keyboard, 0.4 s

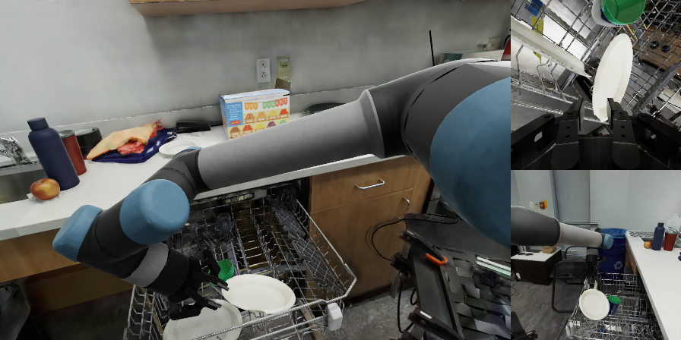R -112 453 343, 56 80 21, 44 -50 75, 27. Camera 366, -3 45 89, 100 7 0

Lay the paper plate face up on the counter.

> d12 f19 w4 x7
